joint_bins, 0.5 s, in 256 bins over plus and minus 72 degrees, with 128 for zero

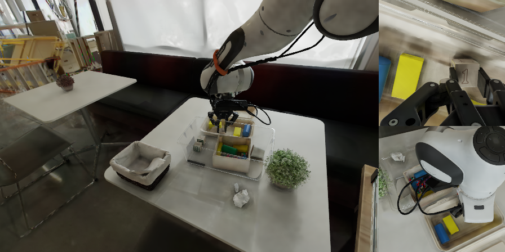R joints 12 45 -28 -101 37 137 14, 628 -140 32, 0 9 -100, 79 61 6, 30. Camera 270 473 542, 56 -61 -56, -77 -64 -7

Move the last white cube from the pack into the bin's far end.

133 111 120 123 118 118 132 2
